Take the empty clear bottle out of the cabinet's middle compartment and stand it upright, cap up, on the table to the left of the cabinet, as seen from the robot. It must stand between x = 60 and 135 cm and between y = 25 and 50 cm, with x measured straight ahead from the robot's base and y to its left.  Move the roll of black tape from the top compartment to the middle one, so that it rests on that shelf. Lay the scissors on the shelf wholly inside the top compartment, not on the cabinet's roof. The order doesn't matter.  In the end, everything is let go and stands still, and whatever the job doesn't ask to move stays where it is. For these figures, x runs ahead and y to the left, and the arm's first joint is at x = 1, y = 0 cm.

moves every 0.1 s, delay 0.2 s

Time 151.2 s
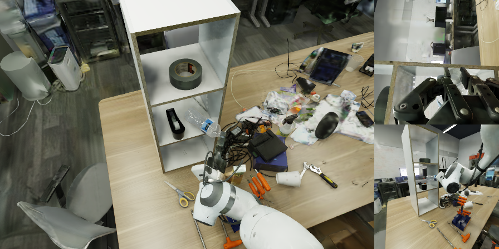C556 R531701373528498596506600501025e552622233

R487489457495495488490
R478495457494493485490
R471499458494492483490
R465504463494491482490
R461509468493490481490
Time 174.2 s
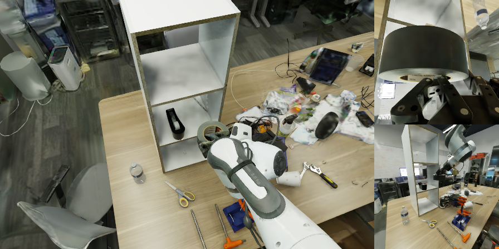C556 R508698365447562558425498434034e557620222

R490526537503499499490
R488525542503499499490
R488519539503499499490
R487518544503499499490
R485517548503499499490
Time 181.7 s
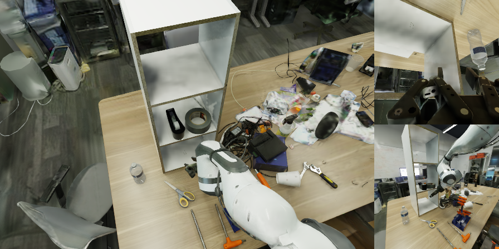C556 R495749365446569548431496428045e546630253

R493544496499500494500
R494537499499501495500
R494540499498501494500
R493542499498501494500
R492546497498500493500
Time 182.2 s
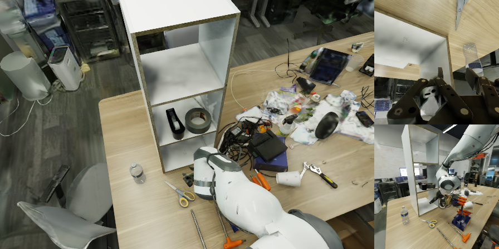C556 R493763359448572545432496427045e543635258

R494539500499500494500
R495541500499500493500
R494543499499500493500
R493547497498500493500
R494539499498501493500
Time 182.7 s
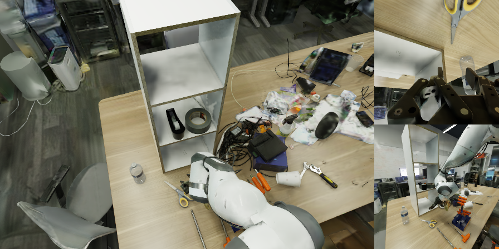C556 R490775356449575542433496426045e539640264

R494539500498501493500
R495535501499501494500
R496533501499500494500
R497530501499500494500
R497526502499500495500
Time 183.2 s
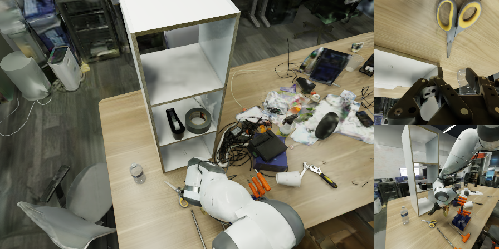C556 R487788352452578540434497425045e533647268

R498522503500501495500
R498519503500501495500
R499517503500501496500
R499515503500501496500
R499515503500501496500
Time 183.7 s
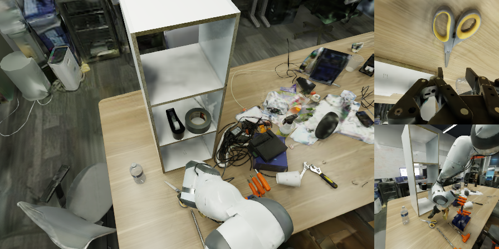C556 R485796350453580538434498425045e529652271

R499515503500501496500
R499513503500501496500
R500510504500501496500
R501508505500501497500
R501506505500501497500
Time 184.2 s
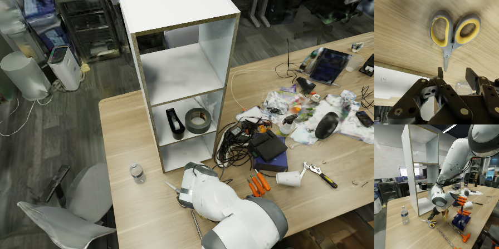C556 R484800350454580538434498425045e527654272

R502505505500501497500
R501505504500501497500
R501505503499501497500
R501505502
R500503501e494503499
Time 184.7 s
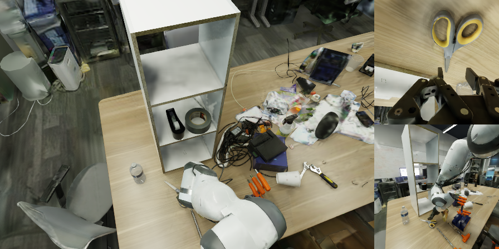C556 R485800350455581538434499425045e527655272

Re495501498
hold
hold
hold
hold
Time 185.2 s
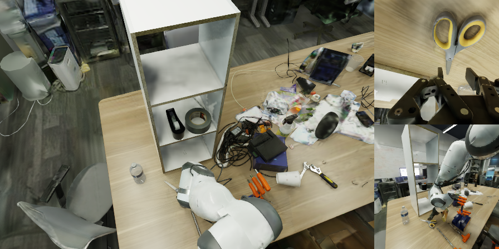C556 R485802351457582538434500425045e525656272

hold
hold
R500499498
R499499498
R500499498
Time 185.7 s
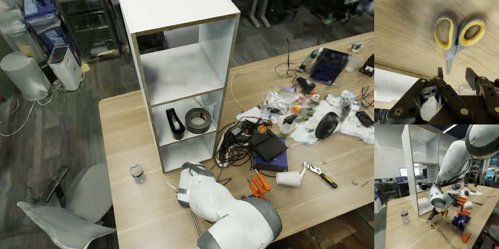C556 R485802351457582538433500425045e525656272

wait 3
R498504501
R495509503500501500500
R490520507500502500500
R485531512501504501500
R485535514501504501500
R486537514501503500500
R490531513
R494525513e486526505
R496517512e489519503
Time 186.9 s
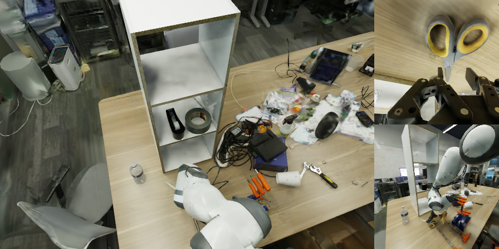C556 R481810352458583538432499427045e520662273

R496512510
R495508508501502502500
R495505507501502502500
R496504507501502502500
R496504507
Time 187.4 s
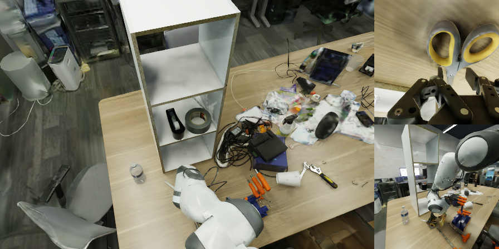C556 R481814353459583538432500427045e517667274

R496504506
R497505505
R498504503501500501460
R499503502501500500460
R500501501501499500460
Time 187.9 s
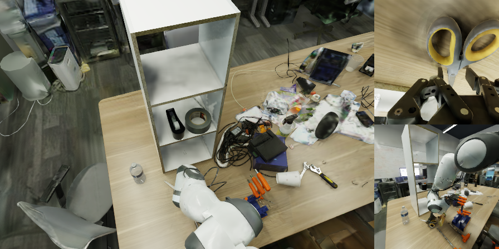C556 R480815354459582539430499428045e517668275

R500499500501499499469
R500500498501499499479
R501500498500499499479
R501500498500499500479
hold
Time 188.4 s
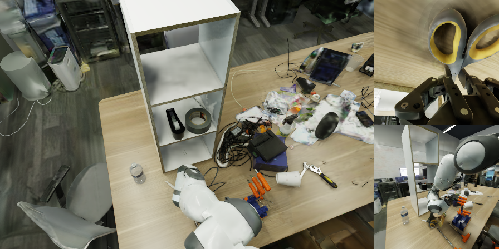C556 R480815355459582540430500428021e517669275

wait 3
R501490499
R501480498
R501462498
R501444498
R501441498
R502444497
